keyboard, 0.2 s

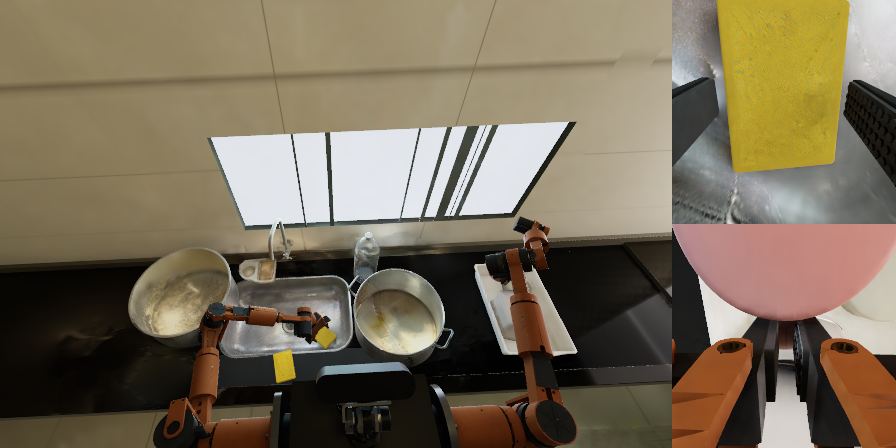R 698 1135 634, 0 100 0, 100 0 1, 7. L -97 1355 494, 13 99 10, 66 -17 73, 71. Camera 1269, -2 76 65, 100 2 0

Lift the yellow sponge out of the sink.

R> f34 s1 x7 L> d2 f10 w1 z2
